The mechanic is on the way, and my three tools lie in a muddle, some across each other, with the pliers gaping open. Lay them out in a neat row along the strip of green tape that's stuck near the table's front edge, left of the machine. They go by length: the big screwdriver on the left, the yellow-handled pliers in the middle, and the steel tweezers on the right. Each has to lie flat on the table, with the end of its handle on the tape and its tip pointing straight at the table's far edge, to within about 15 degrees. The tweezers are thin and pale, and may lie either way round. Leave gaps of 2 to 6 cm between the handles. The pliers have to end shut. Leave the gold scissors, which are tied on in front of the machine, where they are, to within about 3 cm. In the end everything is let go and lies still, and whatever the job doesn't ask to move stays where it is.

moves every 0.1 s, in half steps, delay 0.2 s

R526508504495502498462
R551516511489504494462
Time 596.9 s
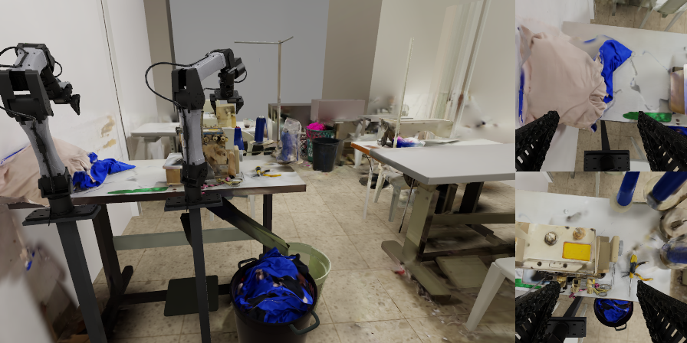C520 R462547555489589544597501523094 L305541520492586550598498520094

R574526515483504492480
R588530512480506489500
R581528501478504490500
R575530496475504489500
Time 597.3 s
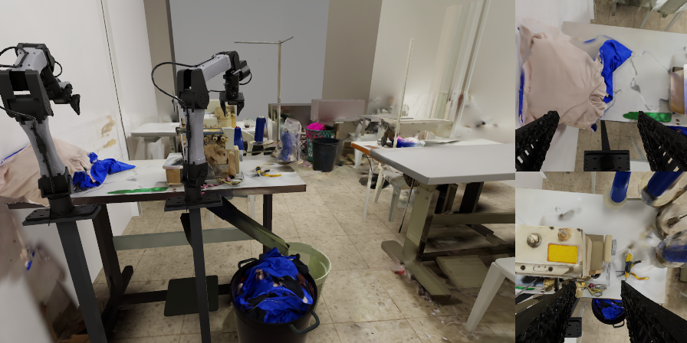C520 R470550559492591540598500520056 L305541520492586550598498520094

R569536494472502491500
R568544492470504491500
R563556490468504492500
R558566488466504493500
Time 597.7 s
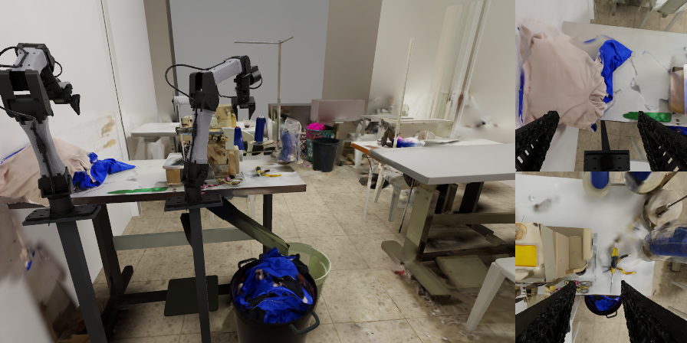C520 R483556562498595532598496517056 L305541520492586550598498520094

R553566486467504495500
R547570488467504495500
R540576487467504495500
R536576488468504497500
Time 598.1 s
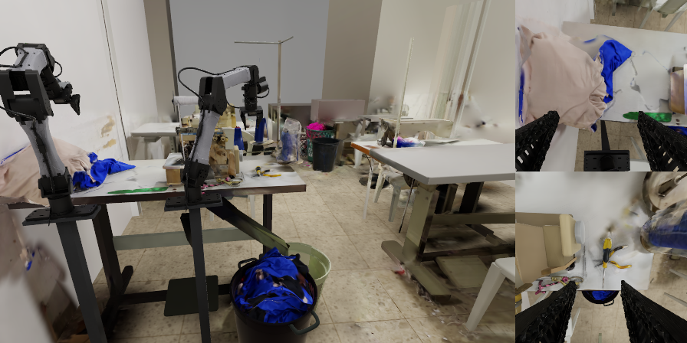C520 R492567563501598518599496515056 L305541520492586550598498520094

R526584489468504497500
R519594489469504498500
R515598489469504498500
R512594493471504498500
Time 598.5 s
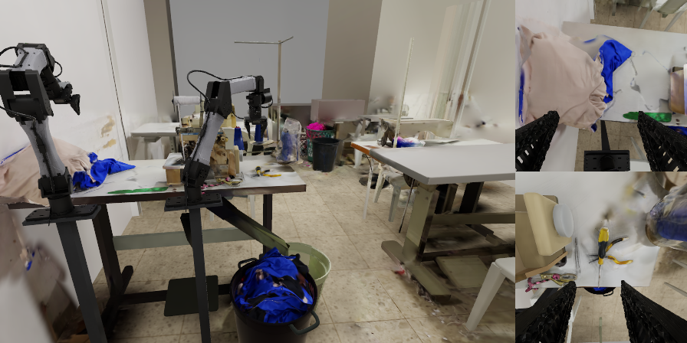C520 R497579562502600504599497514056 L305541520492586550598498520094

R509588496473504499500
R503576497475504498500
R500564496478504499500
R497550493480502500500
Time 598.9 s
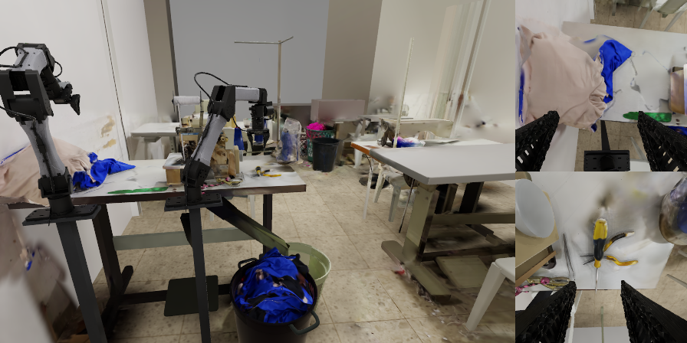C520 R500592562503600493599498512056 L305541520492586550598498520094

R496544491482502499500
R493540490483502501500
R493538488483502501500
R493538488483500501500
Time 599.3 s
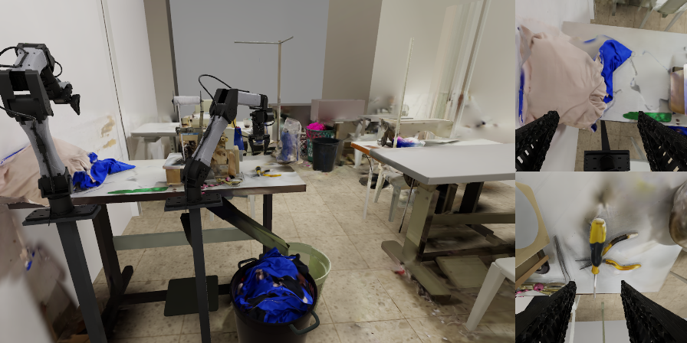C520 R501598562504599488599498511056 L305541520492586550598498520094

R491536489484500503500
R491536489484500503500
R491536489482500504500
R490528487484500503500
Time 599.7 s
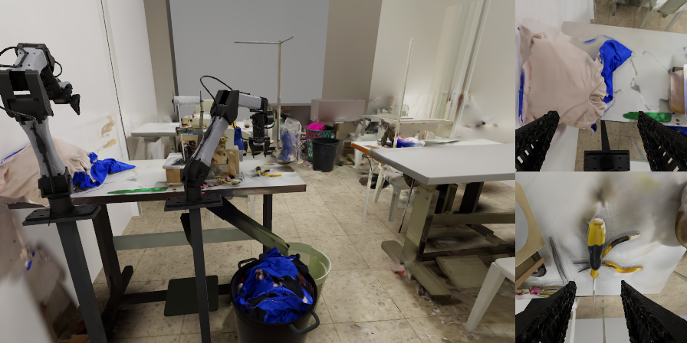C520 R501602563504599486599498511056 L305541520492586550598498520094

R491520489486500502500
R491510489489500500500
R491508489489500500500
R491508489489500500500
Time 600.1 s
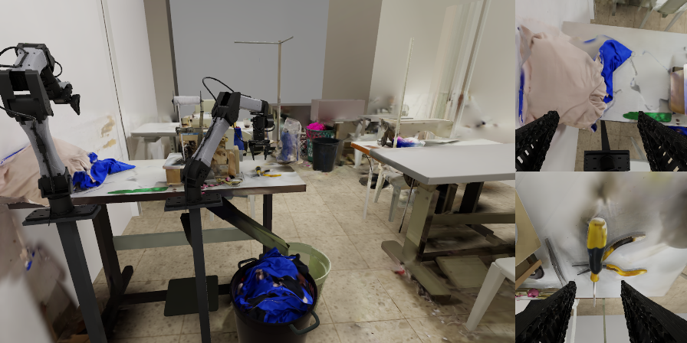C520 R501605562503598483599499510056 L305541520492586550598498520094

R491508489489500500500
R489508490490500502500
R491508489491500504500
R493504488493500503500
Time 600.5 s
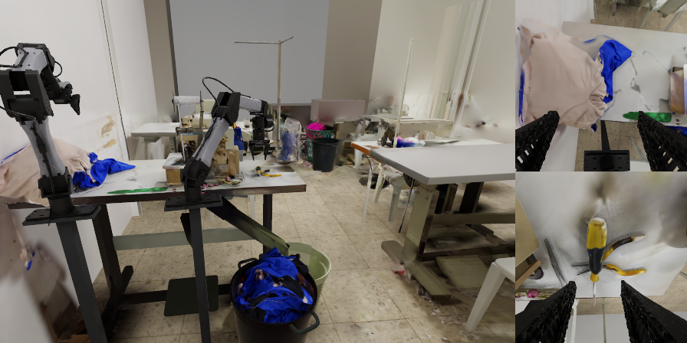C520 R501605562504598482599498510056 L305541520492586550598498520094

R495498489495500502500
R496494491
R498496495
R498496496
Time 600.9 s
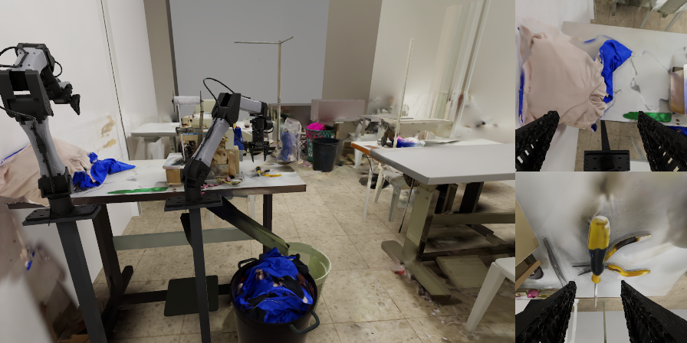C520 R500606561503598479599499511056 L305541520492586550598498520094

hold
hold
hold
hold
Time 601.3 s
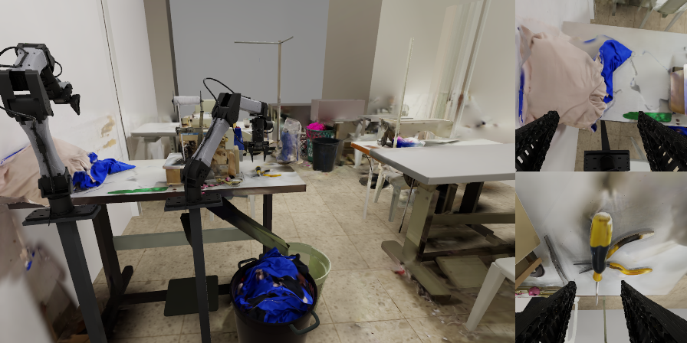C520 R500606561503597478599500510056 L305541520492586550598498520094

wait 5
R501516502498502501500
R500534500496504500500
R500534500496504500500
R500546500494506501500
R501556502494506501500
R502560504494506501500
R502554505495506498500
R503548507497504497500
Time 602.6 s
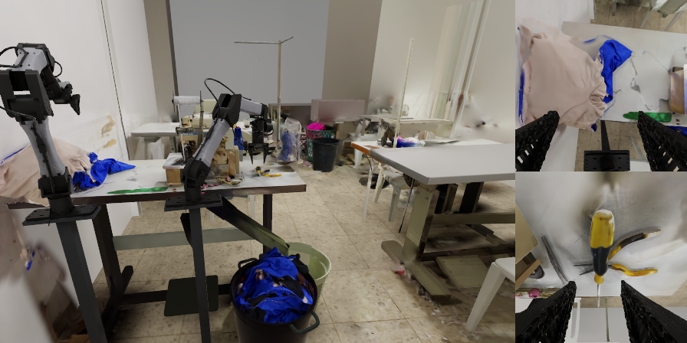C520 R499609560501597475600501508056 L305541520492586550598498520094

R504544509
R503544507499504498500
R503546507
R501548508497504499500
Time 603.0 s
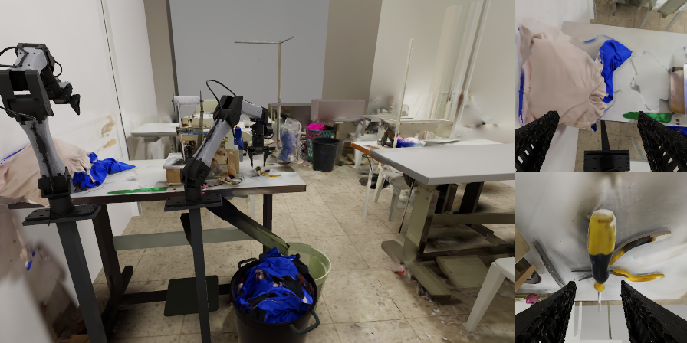C520 R499613559501596473600501506056 L305541520492586550598498520094

R501544508
R501538508
R503532507
R501526508
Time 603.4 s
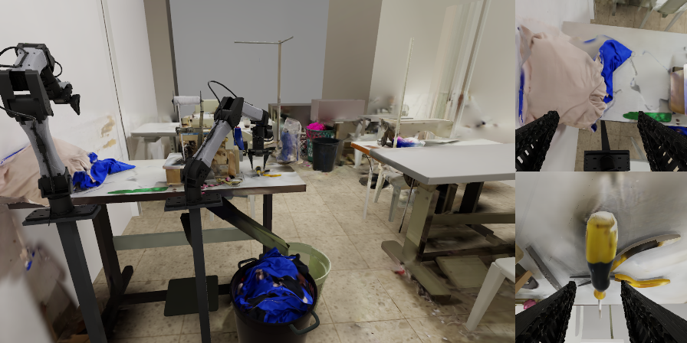C520 R499616559500596472600501505056 L305541520492586550598498520094

R501526508
R501526506
R501526506
R500524504
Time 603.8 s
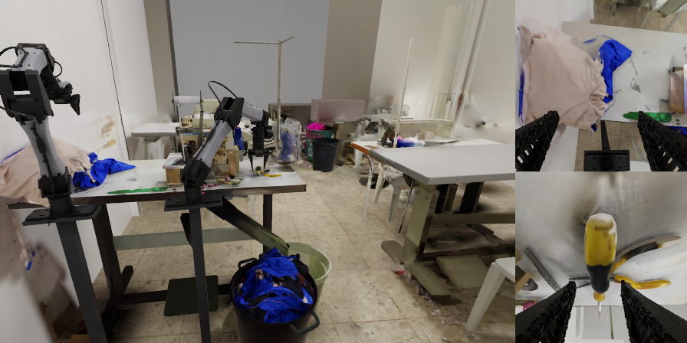C520 R499616560500596472600501504056 L305541520492586550598498520094

R502518504
R502508504
hold
hold
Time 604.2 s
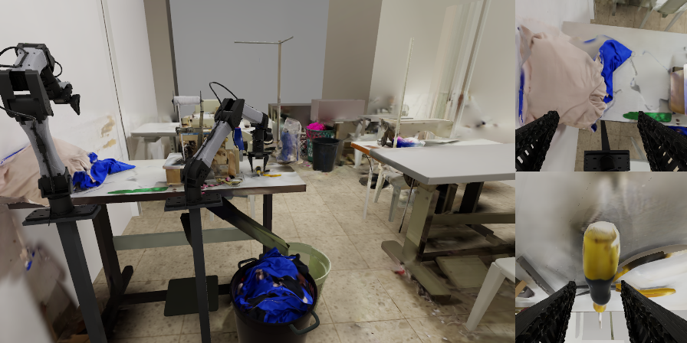C520 R499619560501596472600501504056 L305541520492586550598498520094

hold
hold
R500496500500500500460
R500496500500500500460
R498496501500500500463
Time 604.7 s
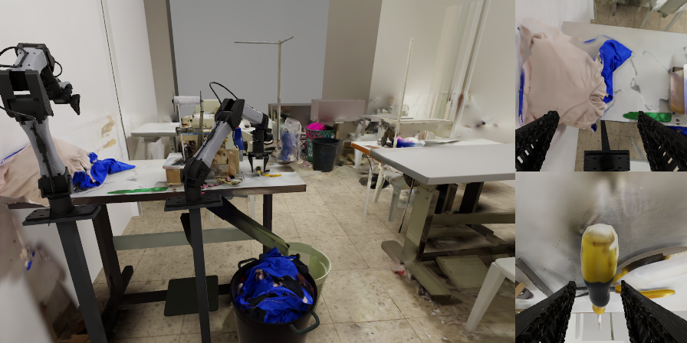C520 R500620560501596472600500504046 L305541520492586550598498520094

R497496503501500502476
R497472503501500502476
R497446503501500502476
R496426502
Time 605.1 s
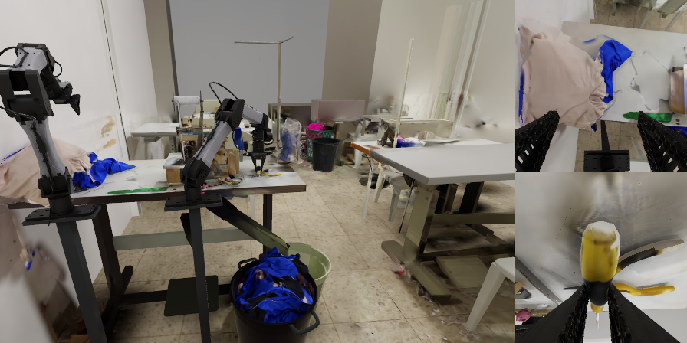C520 R500619560502596471600499505024 L305541520492586550598498520094

R492414497
R487434486496500506490
R486454482494500507490
R483474481494500507490
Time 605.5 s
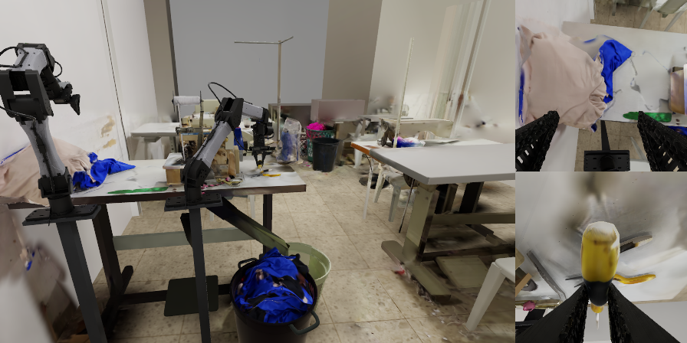C520 R502612563504596474600497505024 L305541520492586550598498520094

R487476486496500506490
R491478489
R492478491
R493478494
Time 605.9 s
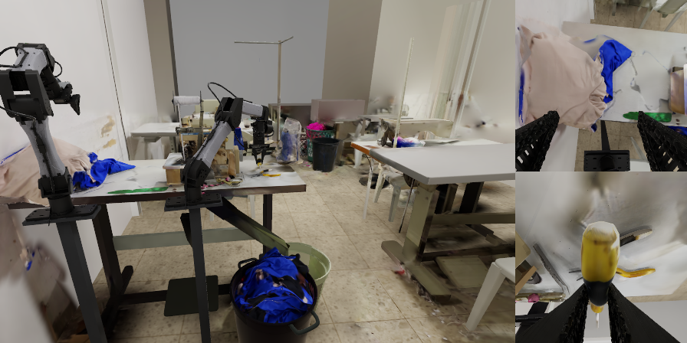C520 R501610561503596472600499505024 L305541520492586550598498520094

R497482497
R497488497
R497490497
R497490499
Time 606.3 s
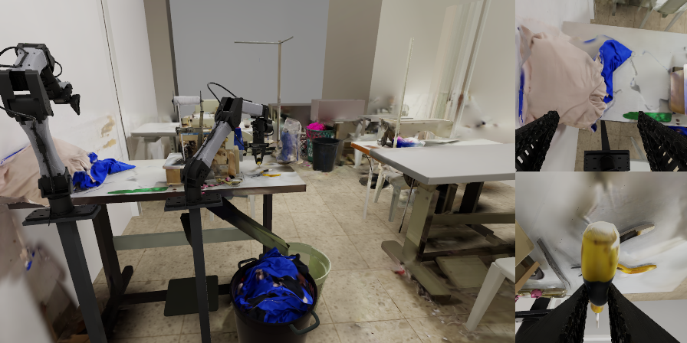C520 R500609561502596471600499505024 L305541520492586550598498520094

R497492499
R497492499
R499492498
R499492498
R499492498
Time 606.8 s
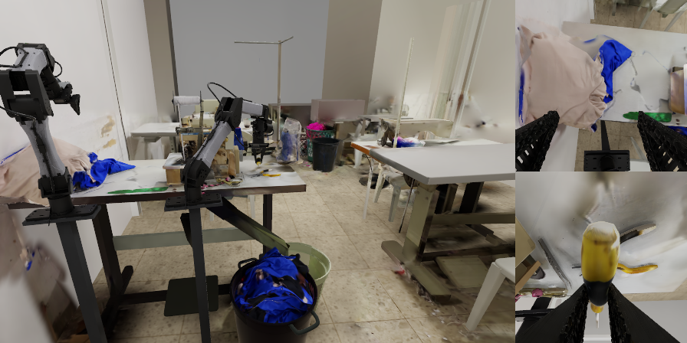C520 R500608560501596471600500505024 L305541520492586550598498520094

R499492498
R499492498
R499492498
R499492498
R499496498
R498498496
hold
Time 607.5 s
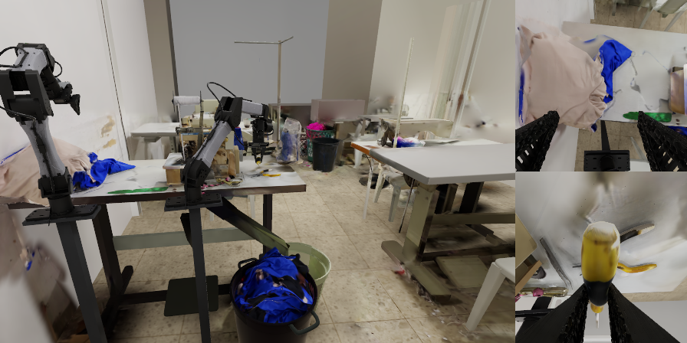C520 R500608561501596472600500505024 L305541520492586550598498520094

hold
R498470501509496496490
R497438503519490494490
R495390509536482487490
R495358518548476481490
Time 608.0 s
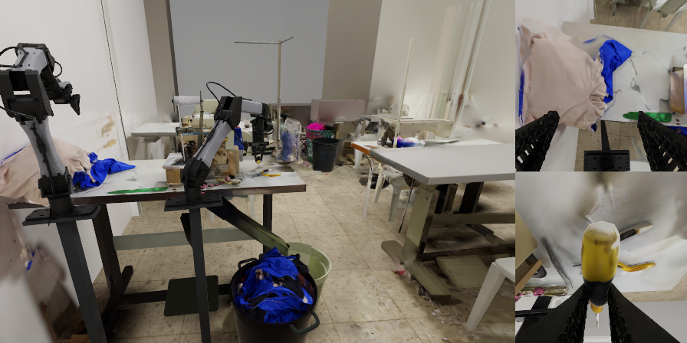C520 R500605561502596473600499505024 L305541520492586550598498520094

R499346527558470477490
R504348540562468473490
R508358549561466471490
R515360559562466466490
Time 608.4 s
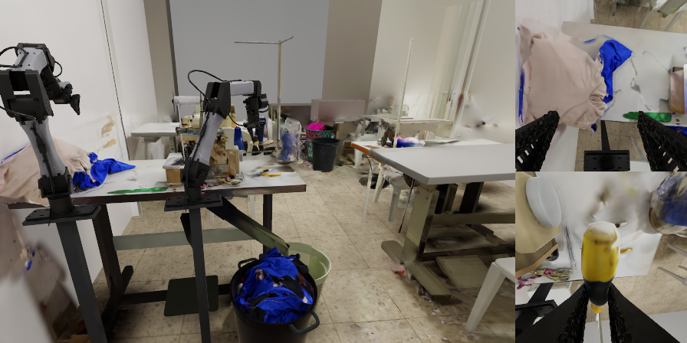C520 R496578559513599496598488514024 L305541520492586550598498520094

R511354570563462464490
R508336582570460461490
R487324589573452457490
R464320592573446457490
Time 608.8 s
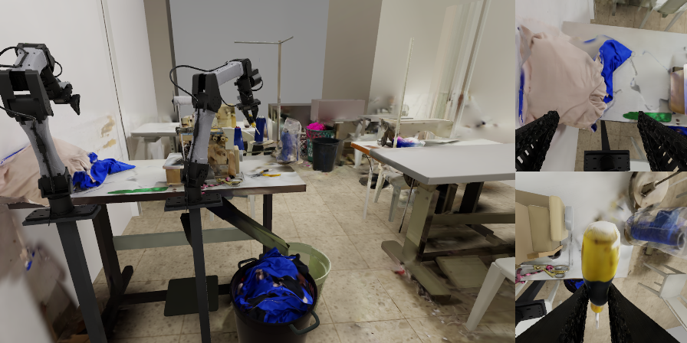C520 R493556559521596520593474525024 L305541520492586550598498520094

R432330598570438456490
R414338603566432456490
R398350606563432455490
R392350607565432454490
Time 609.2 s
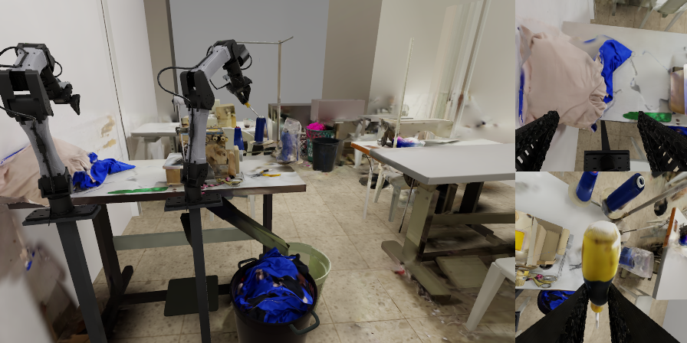C520 R482533563525583549580454538024 L305541520492586550598498520094

R381356602564434452490
R376352596566436451490
R365358585565436454490
R360364574561438456490
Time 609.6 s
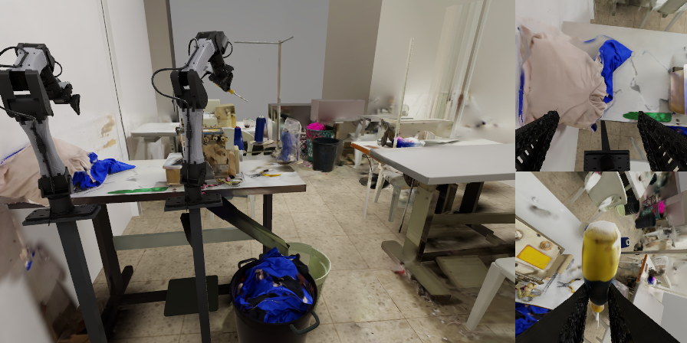C520 R460519569514571569555436554024 L305541520492586550598498520094

R353382558554440459490
R349396549549442463490
R348422541543444468490
R345446535536444473490
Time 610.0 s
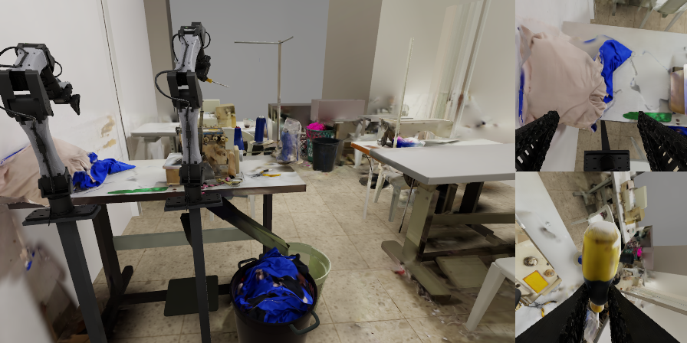C520 R433507571494559581520422559024 L305541520492586550598498520094

R341468535533444475490
R334472534534444478490
R332488530534446478490
R327502530534448478490
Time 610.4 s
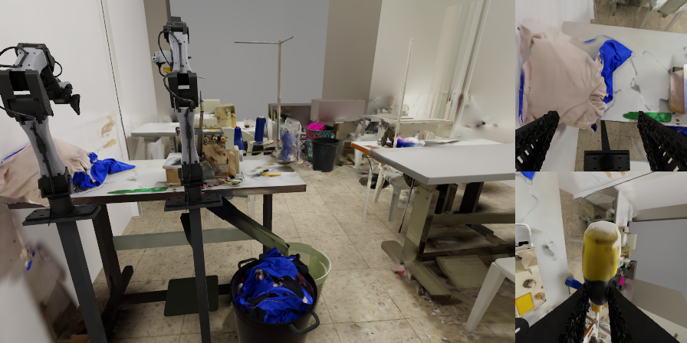C520 R407504565472555579489417554024 L305541520492586550598498520094

R338526523529452476490
R348530512528454475490
R368552503518460472490
R380572496510462469490
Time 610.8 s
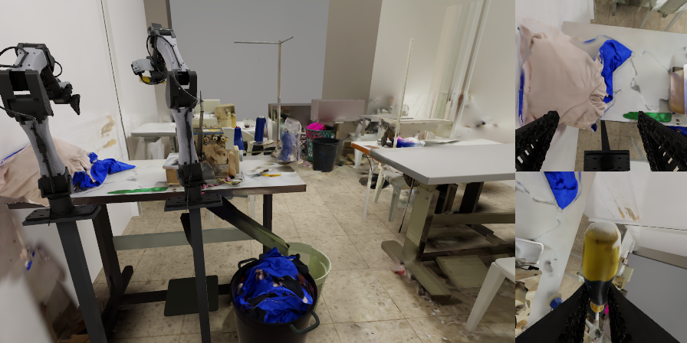C520 R382513557456562565458422547024 L305541520492586550598498520094

R390604494499466463490
R397632489489468459490
R400652485483466455490
R400664481478464455490
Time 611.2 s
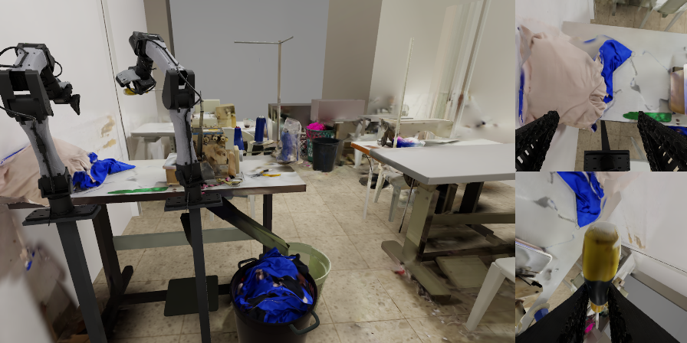C520 R369525546454573551434434536024 L305541520492586550598498520094

R405668478480464459490
R411674476483462462490
R420682476488464464490
R421684480494464467490
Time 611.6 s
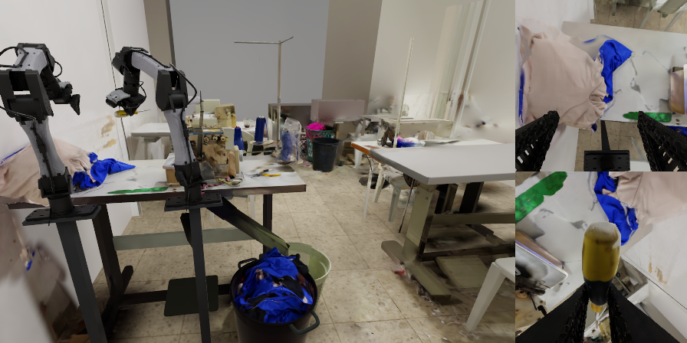C520 R360548536468590530414459530024 L305541520492586550598498520094

R423688490503466472490
R424692501511466475490
R428686510517470479490
R429678513519472483490
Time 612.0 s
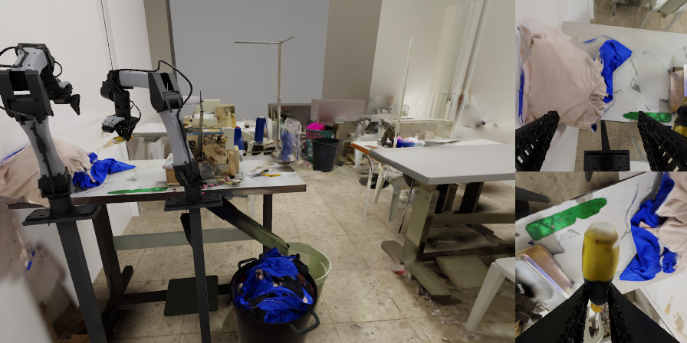C520 R357574525487598514402485516024 L305541520492586550598498520094

R428656521519476489490
R430638524518478492490
R431624526518480496490
R434622524516480497490
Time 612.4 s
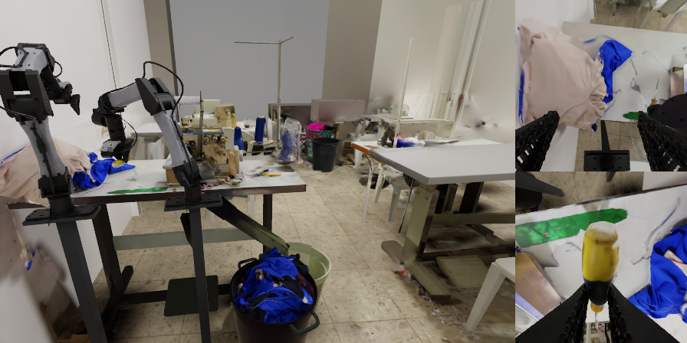C520 R353596522499599514400499502024 L305541520492586550598498520094

R447608523514484498490
R455594522513488499490
R464582522512494501490
R469576520512496503490
